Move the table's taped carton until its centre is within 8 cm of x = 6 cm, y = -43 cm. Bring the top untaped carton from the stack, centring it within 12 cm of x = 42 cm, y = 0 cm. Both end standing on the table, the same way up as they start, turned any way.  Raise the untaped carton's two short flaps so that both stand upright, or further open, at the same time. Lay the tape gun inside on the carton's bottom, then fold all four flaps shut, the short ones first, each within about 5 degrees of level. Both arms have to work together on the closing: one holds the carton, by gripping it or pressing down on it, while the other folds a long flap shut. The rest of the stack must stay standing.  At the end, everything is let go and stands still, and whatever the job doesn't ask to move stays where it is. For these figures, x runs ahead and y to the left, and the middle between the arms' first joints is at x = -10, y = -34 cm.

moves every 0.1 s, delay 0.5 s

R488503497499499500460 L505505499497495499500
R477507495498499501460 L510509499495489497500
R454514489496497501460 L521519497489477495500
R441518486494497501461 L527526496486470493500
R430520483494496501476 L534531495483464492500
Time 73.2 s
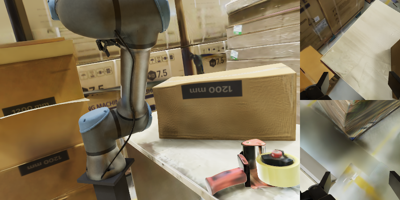C512 R711494421518588543593499463087 L457491520514587548594504465088

R430520484494496502486 L535530496483462491500
R429521483494496502500 L537531495482461491500
R428521483493496502500 L536532495482461491500
R429521483493496501500 L536532494482462491500
R429521483493496502500 L536531495482462491500
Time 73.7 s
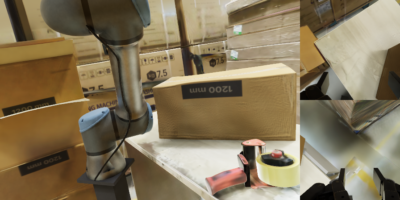C512 R694499417516591539594498467039 L465498518507592538600495494088

R429521483493496502500 L537534495482462491500
R428521483493496502500 L537537495482462491500
R428521483494496501500 L532544495485468493500
R428521483494496501500 L528549495487473494500
R428521483494496501500 L519555496492484496500
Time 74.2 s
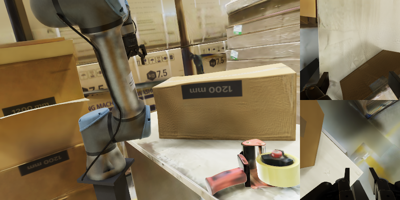C512 R662508409511595530596498473031 L481513516505599514583488555088

R429521483493496502500 L513557497496491498500
R428522483493496502500 L509551496
R429521483493496502500 L510542496
R428521483493496501500 L518524492
R428520483494496502500 L526513488
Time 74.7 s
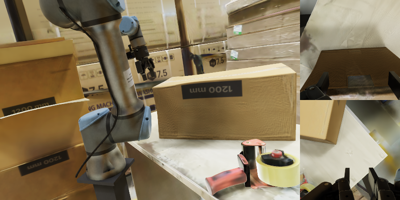C512 R629518401507598521598498479031 L495532514514599494544499590088

R428523483494496502500 L539502483
R429525483494496502500 L545501480
R432532484494497501500 L543500482
R436537485495497501500 L536500485
R445548487496498501500 L507500504
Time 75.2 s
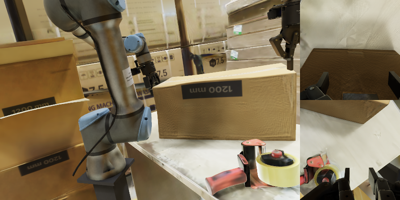C512 R597527393503599511599498486031 L501550512515599493540500592088

R452555489497498501500 L483499520
R464563492 L468499536500502499500
R471564493 L473499538500504499500
R482551495 L489499548500511500500
R487537496 L502499556500515500500
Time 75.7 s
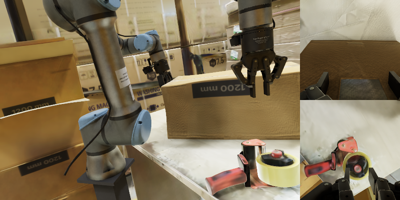C512 R566541386500600502600500491031 L518551504515599493540500592088

R494517499 L514500565500522500500
R497508499 L518501566500525500500
L527501559500532500500
L533501550500537500500
L539500537500542500500
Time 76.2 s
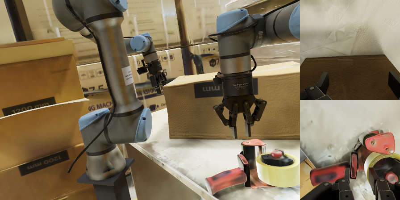C512 R552566383500600500600500493031 L509551521515598492547500588088

L541500531500543500500
L545500520500543500500
L547500515500543500500
L547501500500540500500
L547501491500536500500
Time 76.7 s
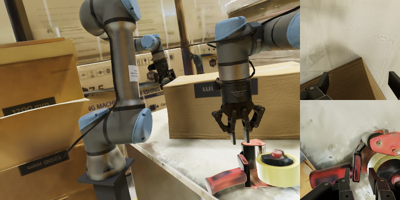C512 R551569383500600500600500493031 L520551547510598486582500557088

L546501473500530500500
L548500464500527500500
L538500465500520501500
L528500474500515500500
L513500488501507500500
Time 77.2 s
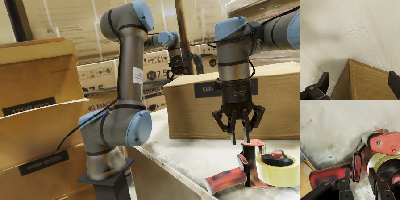C512 R551569383500600500600500493031 L540551554499598482600500494088

L506500495500503500500
hold
hold
hold
hold
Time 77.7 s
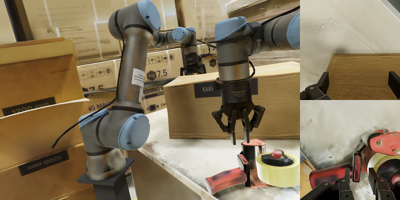C512 R551569383500600500600500493031 L557551541493598484592500461088

R500512501500504500500
R499523501500508500500
R500536501500507500500
R500539501500504500500
R501534500
R501525500
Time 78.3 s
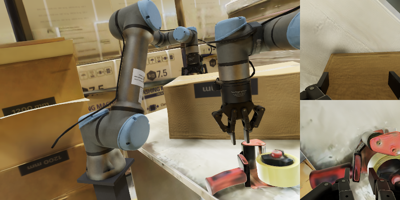C512 R551570383500600500600500492031 L558551540493598484592500460088

R501512500
R501505500
hold
hold
R501500500500500499468
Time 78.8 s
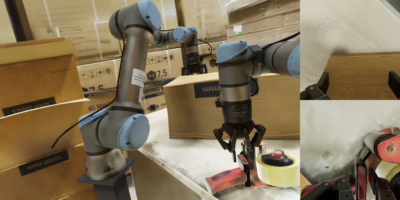C512 R550584383500600500599500485031 L558551540493598484592500460088

R501500500500500499468
R500499500500500500470
R500499500500500500481
R500500500500500500481
R500500500500500500481
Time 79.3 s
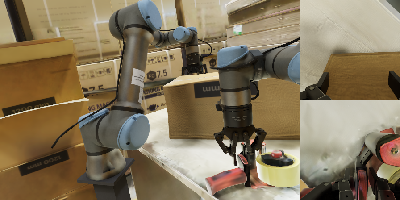C512 R550586383500600500599500485031 L558551540493598484592500460088

hold
hold
hold
hold
R500488500
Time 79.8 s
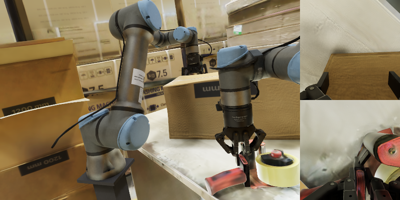C512 R551586383500600500599500485019 L558551540493598484592500460088

R500475500
R499457500500499500490 L496499490
R500449500500497500490 L493497480500498500500
R501436500500490501490 L487496471500497500500
R502429499500483501490 L486496470501495499500
R503423498500478501490 L483498468500494499500
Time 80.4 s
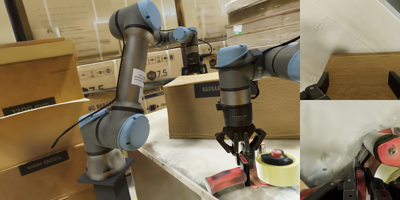C512 R551584383500600500599500485019 L558551540493598484592500460088

R503423498500477500490 L483499467500493500500
R504423498500477500490 L479499460500491500500
R503422499500477500490 L476500454500489500500
R505424499500477501490 L474499447500487500500
R506425500500476501490 L475499447500487500500
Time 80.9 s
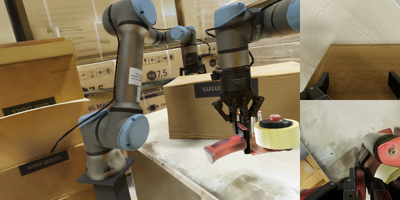C512 R551558383500600500600500499019 L554550531493598484593500464088

R515437506500474500490 L476499445500486500500
R521447513500473500490 L477500444500486499500
R536467523500470500490 L479500443500485499500
R544476529500468501490 L480500442500486499500
R554490536500465500490 L482499442500486500500
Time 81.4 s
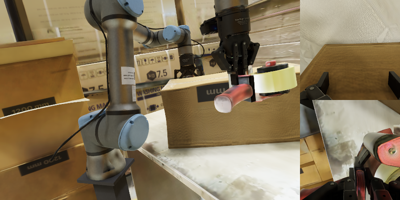C512 R553524382500600500594500535019 L544550511496598483598501479088

R557495539500465500490 L483499441500486500500
R559500541500464500490 L485500441500485500500
R559500540500465500490 L487500441500486500500
R558500539500466500490 L489500440500486500500
R557499538500467500490 L491500439500486500500
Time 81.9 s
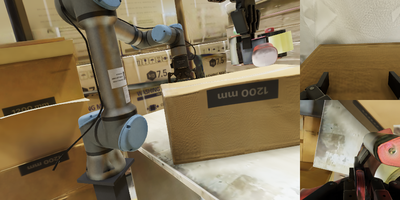C512 R567505390500600500568500573019 L534550486500598482600500502088

R544499530500474500490 L492501439500485499500
R532500522500480500490 L494500439500486499500
R515500510500491500490 L495500439500486500500
R507500505500496500490 L497500439500486500500
L499501442500486500500
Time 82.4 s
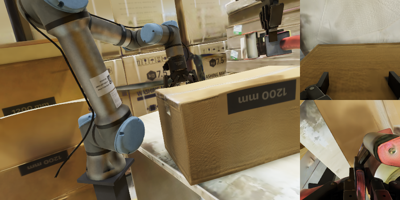C512 R593505408500600500520500598019 L527550460504599483597501524088

L500500444500487499500
L501500456499490500500
L501501465499493500500
L501501482500496500500
L500501492
